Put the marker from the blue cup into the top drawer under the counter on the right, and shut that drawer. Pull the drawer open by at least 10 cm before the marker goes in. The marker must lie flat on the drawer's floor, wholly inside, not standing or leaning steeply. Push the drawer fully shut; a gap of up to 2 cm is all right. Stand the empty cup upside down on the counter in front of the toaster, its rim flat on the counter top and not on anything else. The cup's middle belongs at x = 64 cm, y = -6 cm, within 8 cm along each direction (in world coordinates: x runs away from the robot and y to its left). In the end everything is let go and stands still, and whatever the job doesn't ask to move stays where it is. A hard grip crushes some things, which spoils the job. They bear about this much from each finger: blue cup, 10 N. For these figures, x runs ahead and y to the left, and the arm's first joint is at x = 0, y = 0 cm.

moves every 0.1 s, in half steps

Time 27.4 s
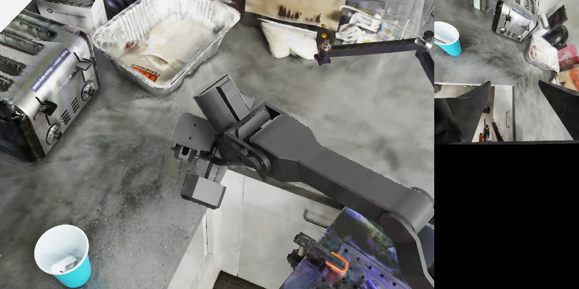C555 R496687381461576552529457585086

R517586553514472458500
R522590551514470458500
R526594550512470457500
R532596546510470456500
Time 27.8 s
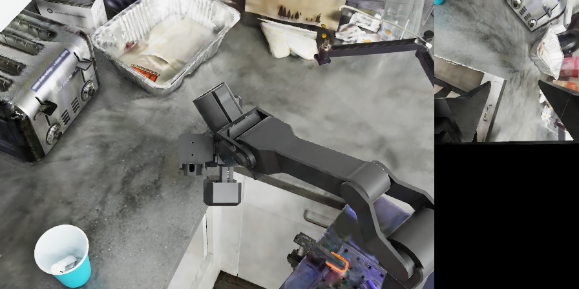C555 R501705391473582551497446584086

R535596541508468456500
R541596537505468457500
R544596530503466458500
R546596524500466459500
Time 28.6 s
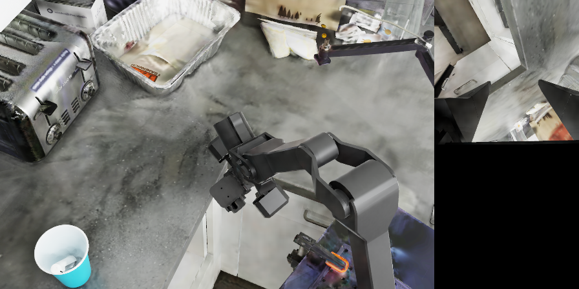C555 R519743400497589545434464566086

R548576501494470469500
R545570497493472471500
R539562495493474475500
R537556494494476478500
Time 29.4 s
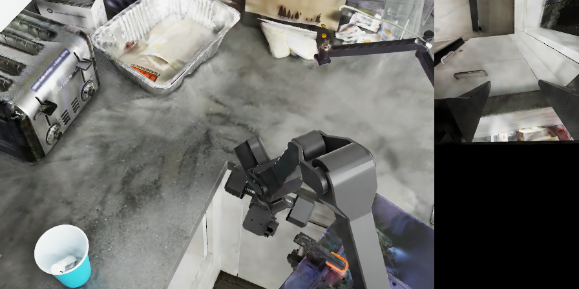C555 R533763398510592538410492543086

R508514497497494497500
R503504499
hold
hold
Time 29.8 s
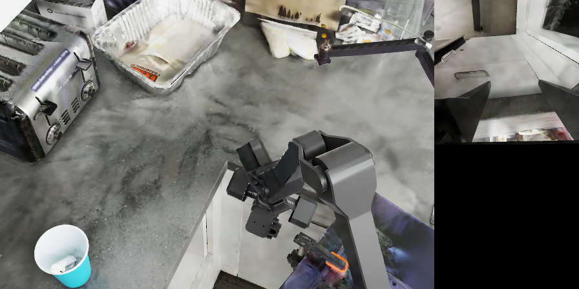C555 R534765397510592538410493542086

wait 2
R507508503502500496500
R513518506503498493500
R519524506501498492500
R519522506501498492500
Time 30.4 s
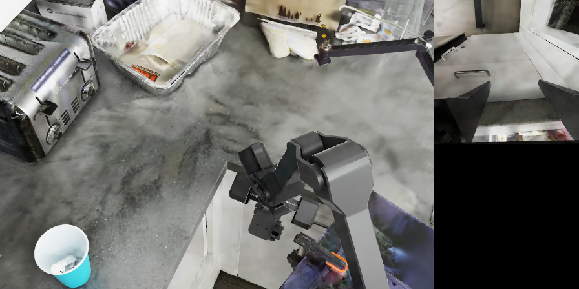C555 R536768398514591539409496541086

R519522506503500493500
R518522508503498493500
R517524507503498493500
R511514505
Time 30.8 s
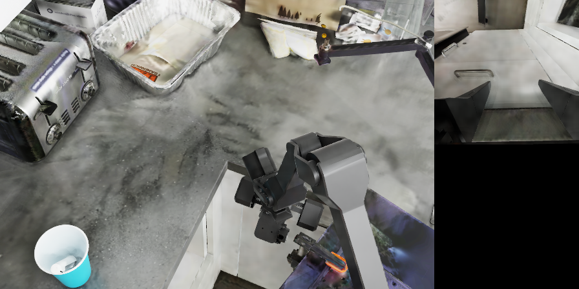C555 R540772399518590541408500540086

R514516504502500496500
R515518506502498496500
R519524506502500494500
R518522510503498493500
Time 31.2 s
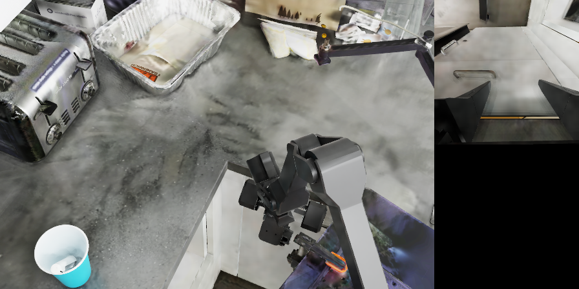C555 R543776400520589542408502539086

R518522508503500493500
R515516506
R515516506503500497500
R518518510505498498500
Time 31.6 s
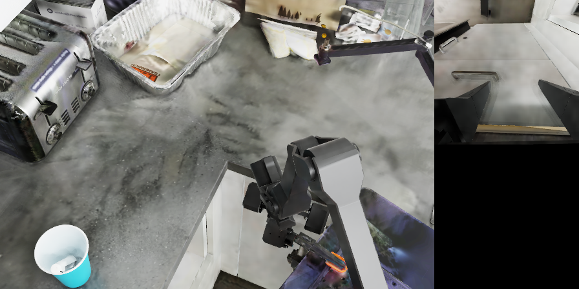C555 R546780401522587544408504539086

R518520510505498498500
R517518505504500500500
R514518504
R509520504
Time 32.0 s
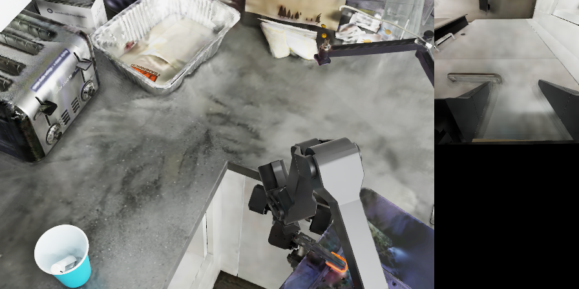C555 R549783403523586546408503539086

R505522504496500498500
R505520504
R500512500496500498500
R499506493494500498500
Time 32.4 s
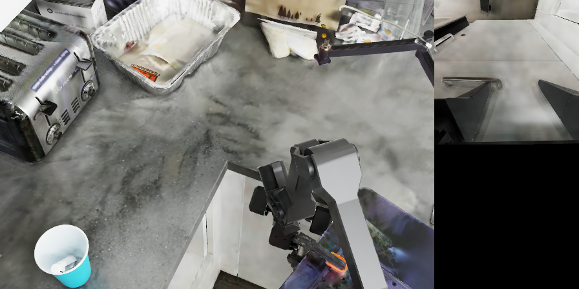C555 R550786403524586545408505539086

R496504489494500498500
R497504488492500499500
R496506485490502498500
R493508482486502496500
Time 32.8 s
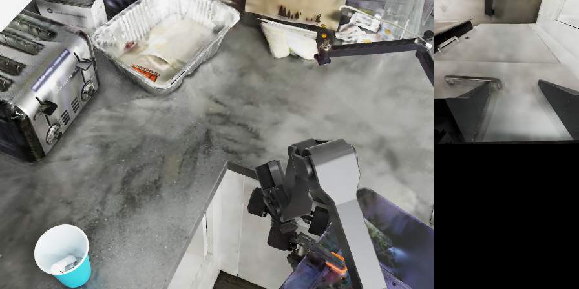C555 R549787401526588540408509539086

R491508475482502497500
R490508472482500497500
R489510469483500495500
R488508467485502496500
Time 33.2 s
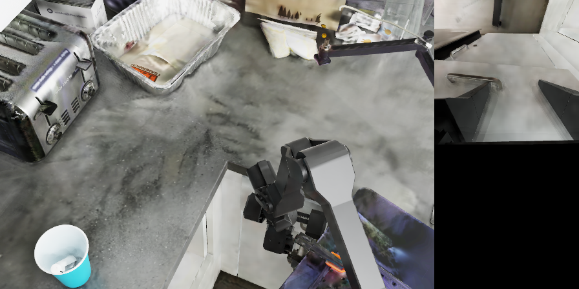C555 R547787397529591530409516538086

R487506470485502496500
R490506472486502496500
R490506472490502498500
R491504470492502499500
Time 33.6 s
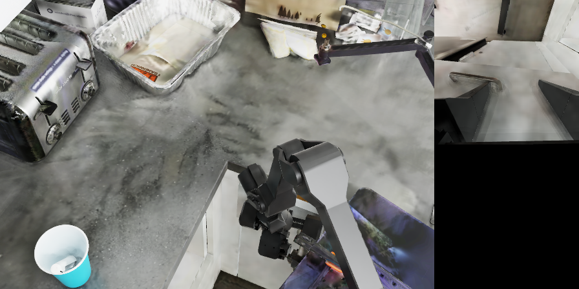C555 R545788391531592523410521538086

R489504469493502497500
R487504468493500497500
R487504468493500497500
R487504468492500499500
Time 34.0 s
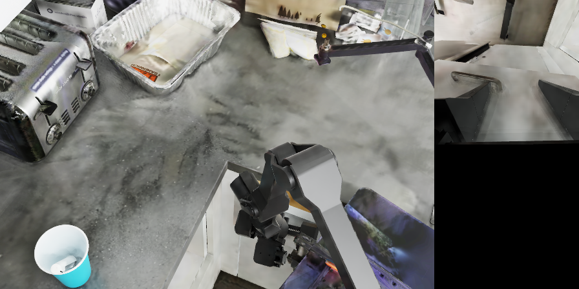C555 R543789386533592519411525537086

R489502469492502499500
R492502477
R495492491
R497480503
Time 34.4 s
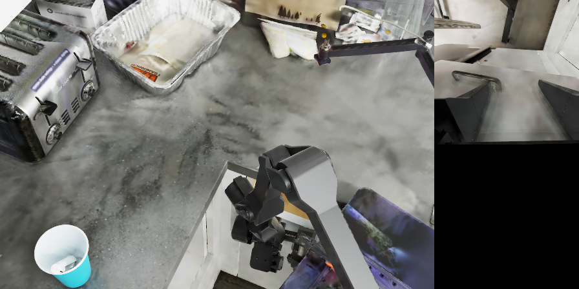C555 R541788382534593515411526537086

R495474507
R491476507
R482480507500500504500
R477482508499500506500
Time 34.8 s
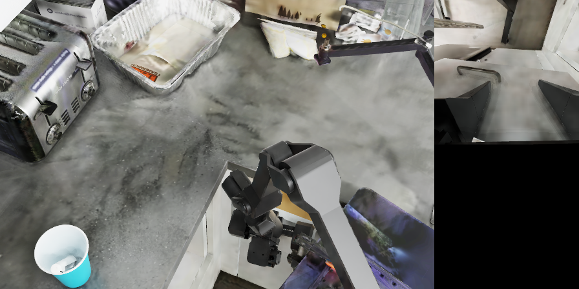C555 R539783384532593515411525537086

R477484508499502508500
R477486508499502506500
R482482506498502506491
R484476506499500506491
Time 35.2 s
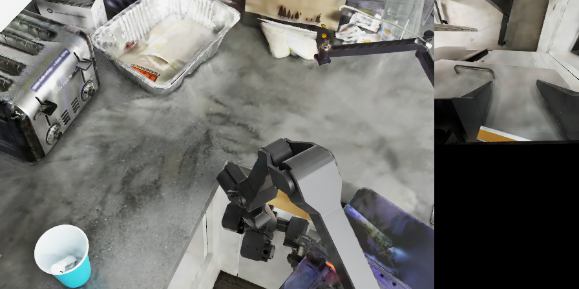C555 R535780385529595513410522537077

R484474506499500506500
R490478502500502504500
R489476504500502504481
R490474502500500504481
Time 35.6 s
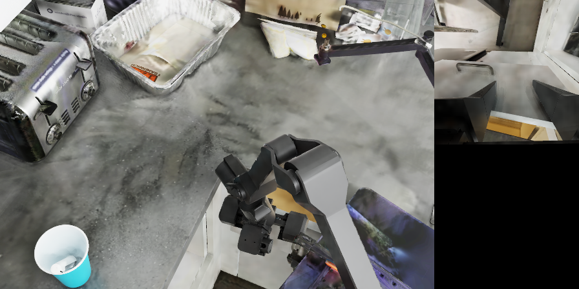C555 R533775386525596513410519538059

R492472503499500506495
R492472503499500506506
R492472503499502506500
R493472501
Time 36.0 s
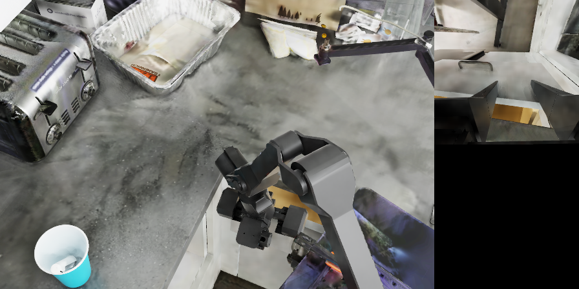C555 R531770386522597513409515538059

R492470503500500504500
R492478503
R494480504500500504495
R496478505500500504495
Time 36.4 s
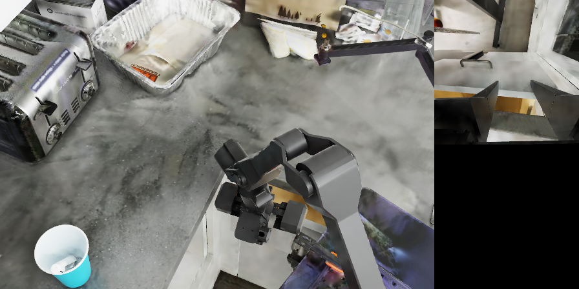C555 R529765387519597513409513539054

R498476510501500507492
R503478514501502507500
R506486518500502504493
R509492524501500503500
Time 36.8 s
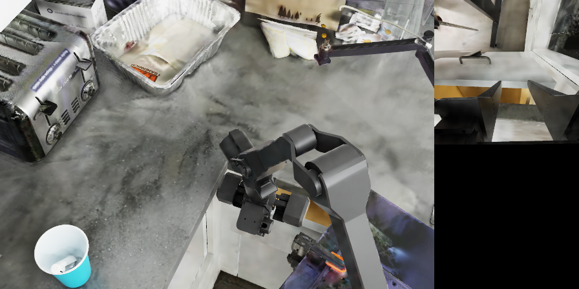C555 R530761390515598514409509539046

R511496526503500503491
R513500525503500503492
R512502527503500503500
R514500528
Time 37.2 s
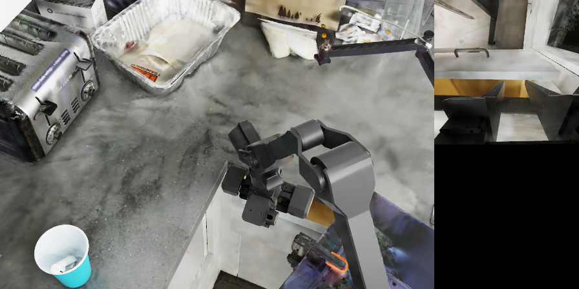C555 R532761395513598515408506540038

R514500528503500503500
R510500522
R512508518
R511512520501500503500
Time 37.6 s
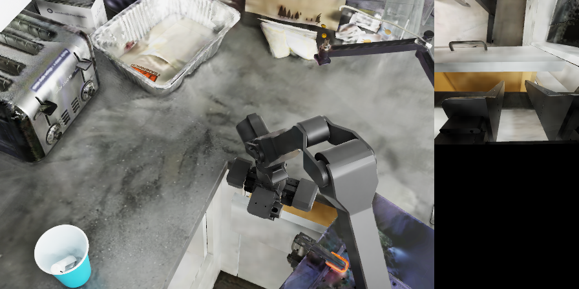C555 R535762399512598516408504540038

R508520512
R504524511
R500526504
R500530500
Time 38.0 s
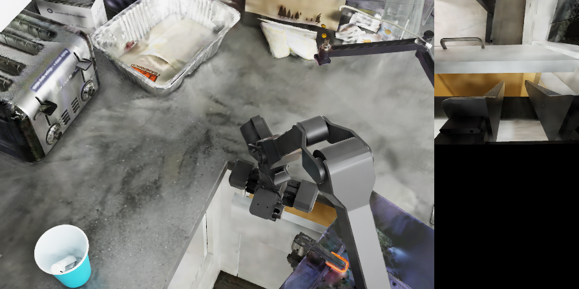C555 R535767401511598517408503540038

R497530501
R500526500
R498514495
R496504489
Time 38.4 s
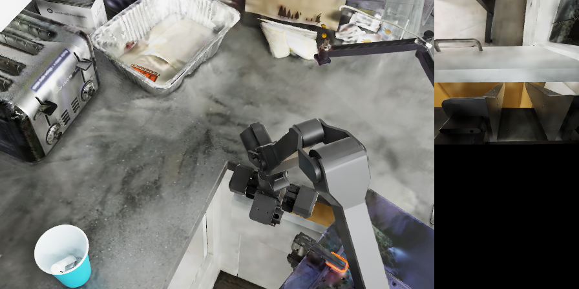C555 R535771400511598516408504539038

R493500486499500502500
R492498488
R491500481497500503500
R488502471492500503500
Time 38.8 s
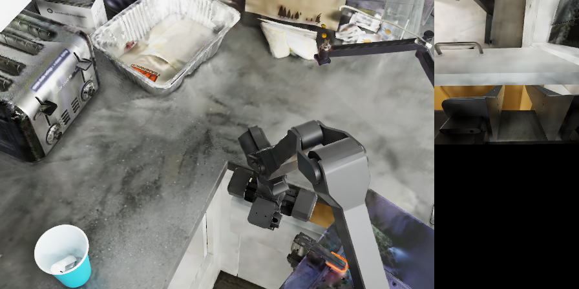C555 R534771397510598516408503540038

R487500470492500503500
R486502468492498503500
R487500468492498503500
R487500470492500503500
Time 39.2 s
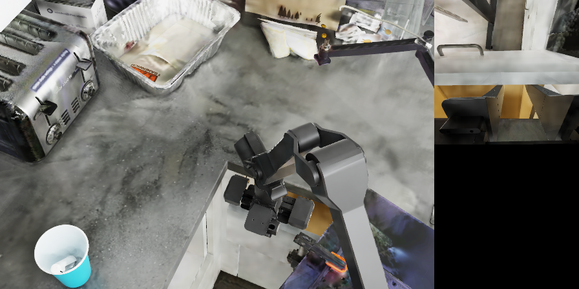C555 R532770392508599511408503539038

R490500478495500502500
R491500476494500504500
R489500474494500504500
R487500468492500503500
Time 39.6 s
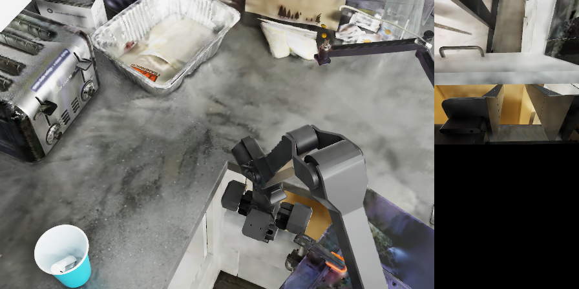C555 R530770387506600508408502539038

R491502476493500501500
R494488493
R498478506
R498472510
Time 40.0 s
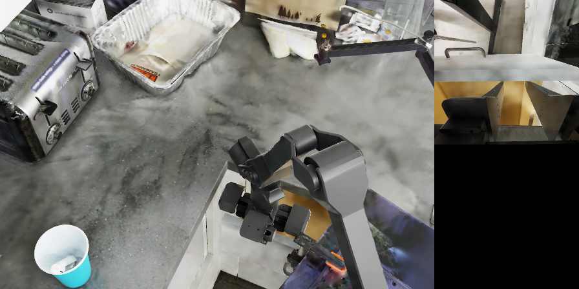C555 R529768385506600504408504539038

R497474512
R498474510
R499472508503500499500
R499470508
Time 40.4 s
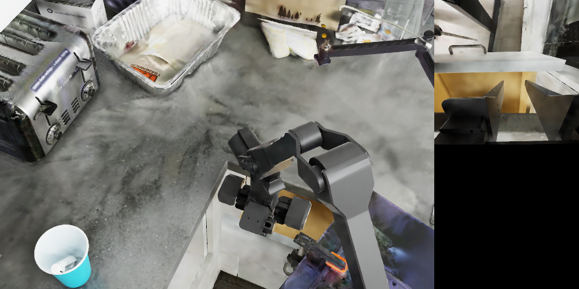C555 R528762387506600505408503539038

R497472507
R498472506503500499509
R498472506504502500509
R498470506505502498505
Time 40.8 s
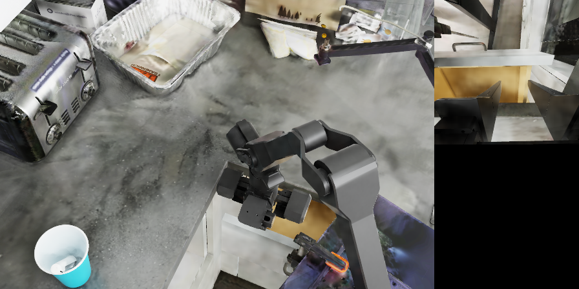C555 R528757388506600507408503539048

R498470504
R498470506
R497472507504500500500
R498484504
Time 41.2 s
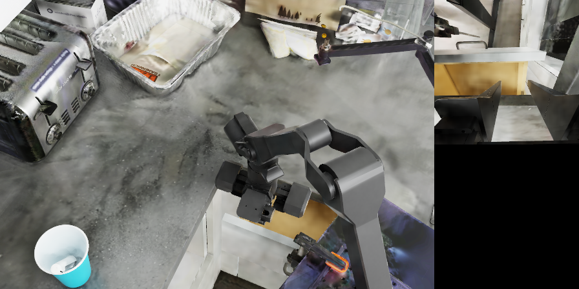C555 R527751389507599509408503540047

R502496501
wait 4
R496500498
R487498501503504503500
R475498502508508506500
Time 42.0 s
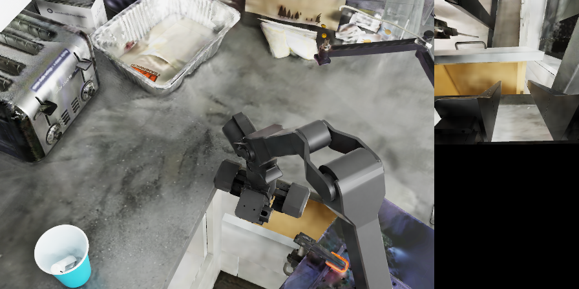C555 R526751389506599511409501541047

R462496501513510510500
R450494500516512513500
R439490500518516519500
R428488495518518523500
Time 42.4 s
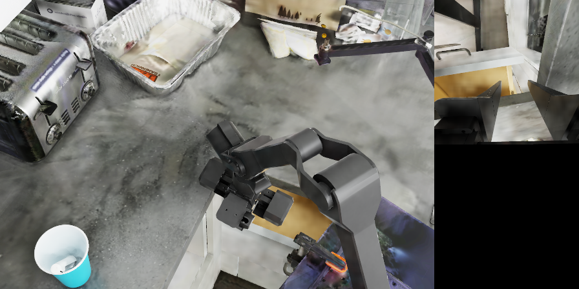C555 R515750389498597522414487549047

R419482491521520528500
R413478485518520534500
R407472478518522538500
R402468469514520543500
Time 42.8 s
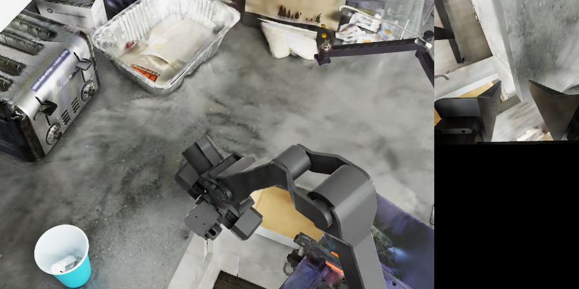C555 R498746385480591536428461557047

R400464459512520549500
R400456453508520551500
R404452446503518554500
R406446434498516556500
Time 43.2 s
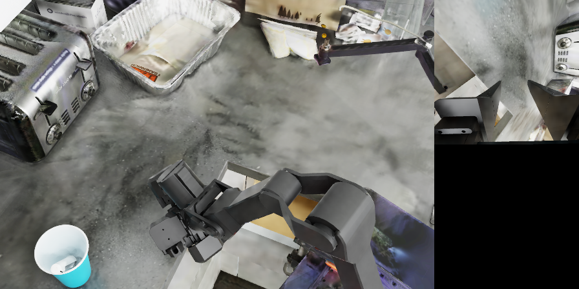C555 R478737376456578545454437563047

R414444426493512558500
R423442421488510558500
R431438418485508556500
R437438412481504555500
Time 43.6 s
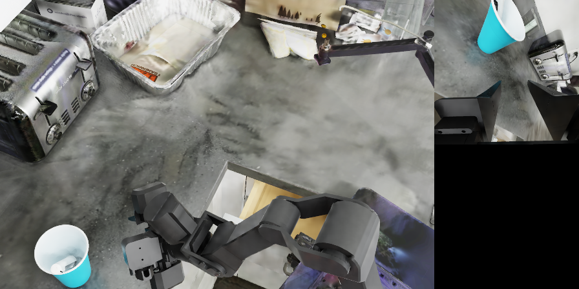C555 R463725359431559543485431571047

R448438413477500553500
R458438415474498550500
R469442419475496544500
R478448425476496540500
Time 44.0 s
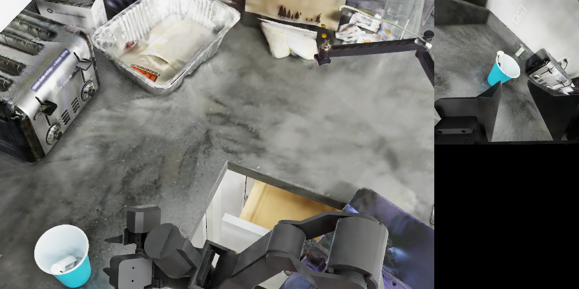C555 R455714343415540534506443582047

R483452432477494534500
R488460442479494528500
R494468454482496521500
R496476468487496516500
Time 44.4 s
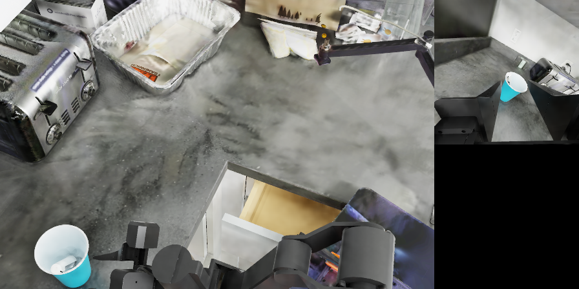C555 R452706332408528527512455589047

R499484482493498510500
R500494496
R501498498
hold
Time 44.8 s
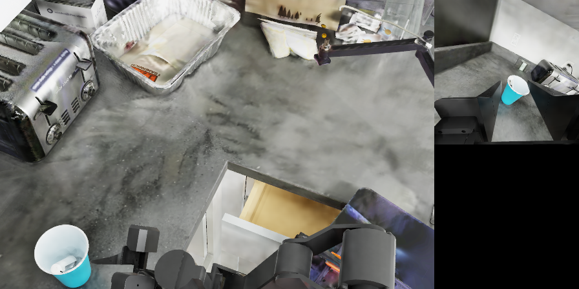C555 R452705330407525526513458590047

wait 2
R491506505
R483512508
R480514511
R478514510
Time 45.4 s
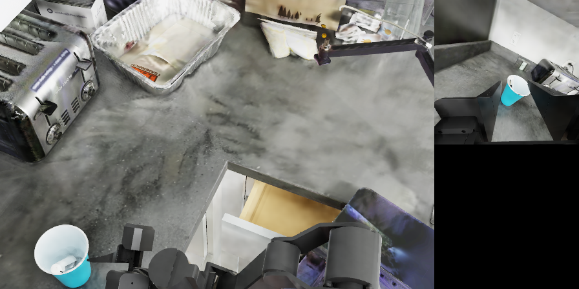C555 R449707332407526526514458590047

R479516513499500502500
R479514513
R480514511
R480514511501500503500
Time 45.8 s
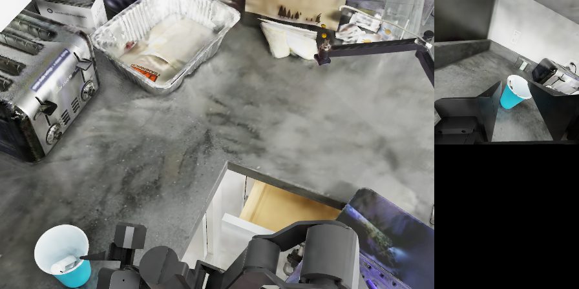C555 R445711334407525526514458590047

R479514513
R479512513
R479514513
R478514510
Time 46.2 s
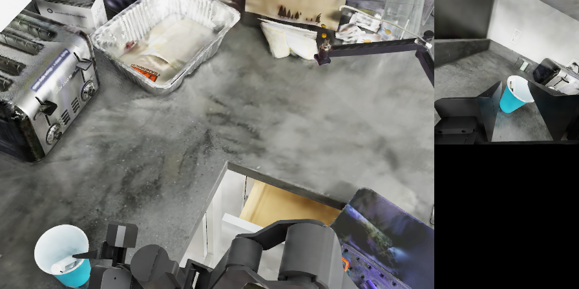C555 R441714337407524526514458590047

R479514513
R479514513501502503500
R480512511
R479512513
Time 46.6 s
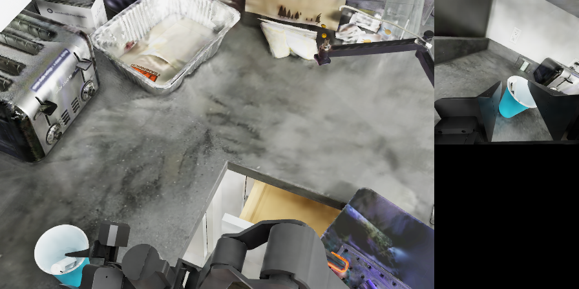C555 R437717338406523527515458589047

R478512510
R479510513
R480510511
R481510509
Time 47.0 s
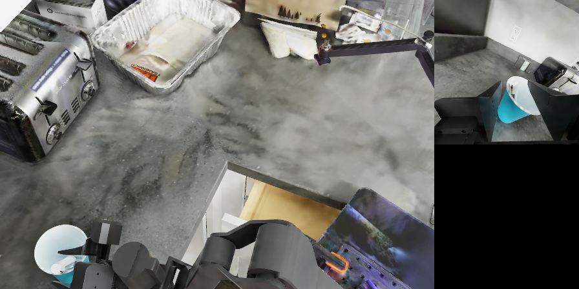C555 R433719341406523527516458589047

R489506504
R495500502
R499498502500500500495
R499498502500500500495
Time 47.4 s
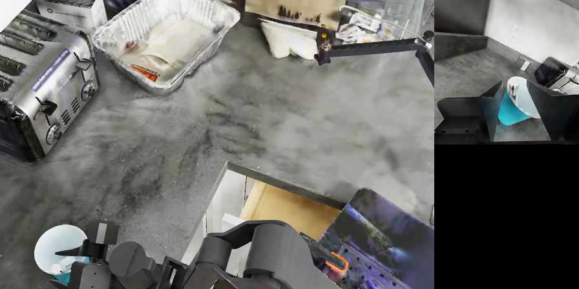C555 R432720341406523527515458589042

R501500503500500500490
R500498500500500500490
R500498500500500500490
R500498500500500500490
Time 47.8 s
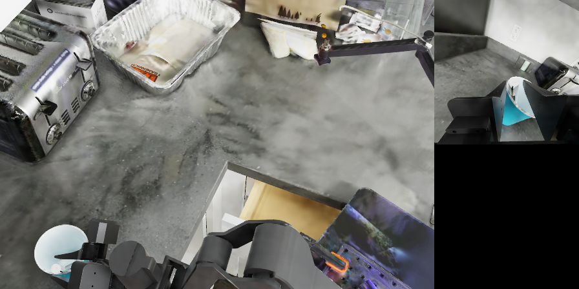C555 R432720341406523527515458589024

R501500503500500500490
R501500498500500500491
R500484500499500502495
R498474499500500500492
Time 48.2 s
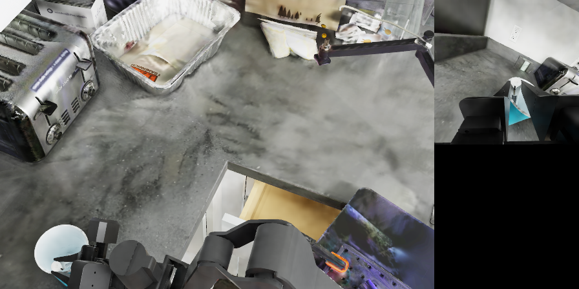C555 R432718341406523527515458589016

R498468499500500500492
R500470500500500500495
R500472500500500500493
R500474500500500500505
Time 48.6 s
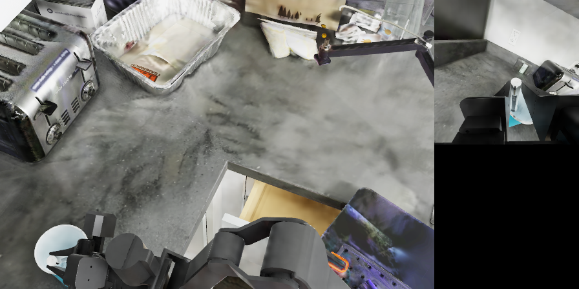C555 R432712341406523527515458589015

R501472503
R499470502
R500468500
R500470500
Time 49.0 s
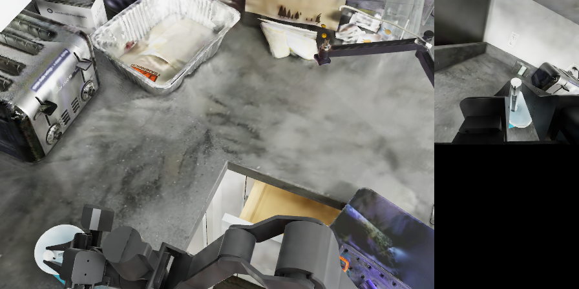C555 R432707341406523527515458589015

R499470502
R498472499
R500472500
R500472500
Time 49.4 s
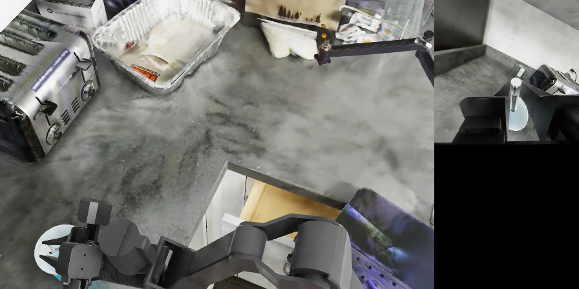C555 R432701341406523527515458589015

R500470500
R499470502
R499470502
R500470500
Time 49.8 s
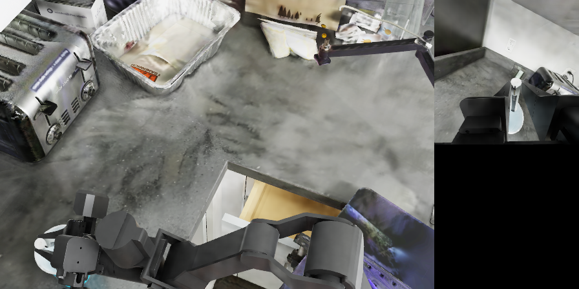C555 R432695341406523527515458589015

R500468500
R501474503
R500472500
R500472500
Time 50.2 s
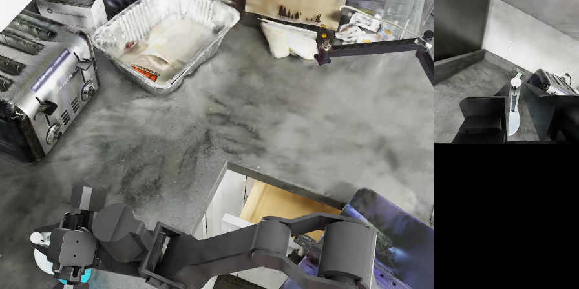C555 R432690341406523527515458589015

R500470500
R500470500
R499470502
R499470502
